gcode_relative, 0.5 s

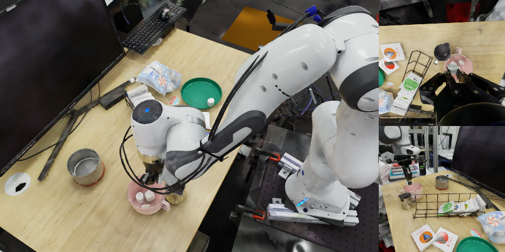R 474 200 155, 1 -1 -100, 18 98 -1, 22. Camera 234 560 1030, 21 -54 -82, -93 -36 1

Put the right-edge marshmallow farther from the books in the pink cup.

G91 G1 X8.8 Y21.7 Z-48.6 A0.6 B-1.9 C-0.9 S21.7
